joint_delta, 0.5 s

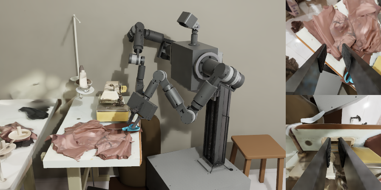R joints 18 94 130 84 -68 45 -89, 329 -149 81, 13 -4 -99, 31 95 0, 13. L joints -120 -99 132 -112 6 117 -70, 496 251 130, 50 -3 -87, 43 -86 28, 30. Camera 950 1679 845, -32 -88 -34, -94 34 0

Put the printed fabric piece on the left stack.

R497499501494501503495499 L500482488486517523518499
